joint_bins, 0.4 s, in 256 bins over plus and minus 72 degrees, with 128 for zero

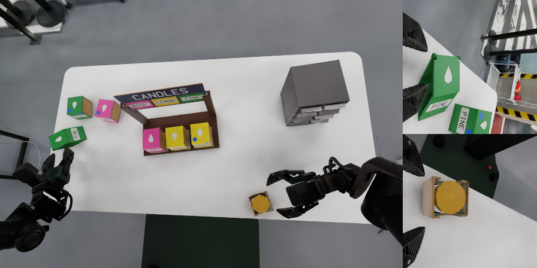R joints -95 -66 144 -79 -32 -39 48, 300 -302 40, -22 60 -77, 94 35 1, 76. L joints 94 118 21 -105 105 -61 49, 435 479 36, 75 41 -52, 48 -88 0, 51. Camera 305 -201 861, 24 16 -96, 4 -99 -15

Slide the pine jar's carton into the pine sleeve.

133 132 128 127 130 131 120 202 134 132 135 139 140 132 117 132
